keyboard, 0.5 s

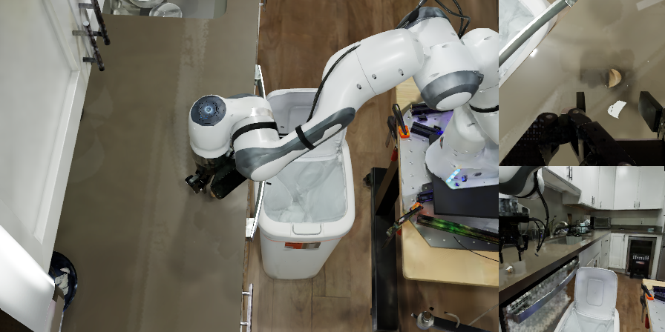R -81 1355 646, -2 100 2, -74 0 -67, 57. Camera 1403, 1 89 45, 100 -1 0

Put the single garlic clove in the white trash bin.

> d2 f17 w1
